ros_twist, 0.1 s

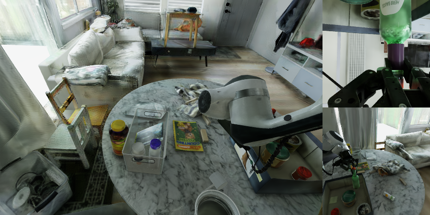R 467 -168 207, -32 -88 -36, 94 -34 -1, 22. Camera 366 465 595, 61 -49 -63, -60 -80 5

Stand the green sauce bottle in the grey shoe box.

twist: {linear: {x: 0.003, y: 0.000, z: -0.053}, angular: {x: 0.03, y: 0.00, z: 0.02}}
gripper: {position: 0.000}
